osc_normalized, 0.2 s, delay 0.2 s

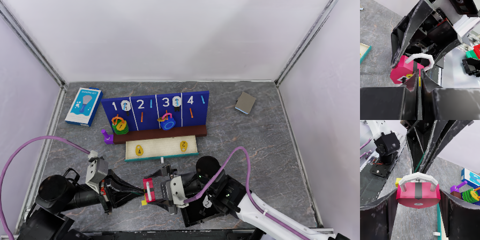R 155 56 251, -17 98 -10, 93 19 32, 66. L 146 82 281, 21 -98 -6, -87 -21 44, 0. Camera 56 -23 877, 47 -2 -88, -2 -100 1

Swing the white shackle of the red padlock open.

[0.000, 0.000, 0.000, 0.000, 0.000, 0.000, 0.43, -0.008, -0.064, 0.003, -0.007, -0.023, -0.016, 1.00]
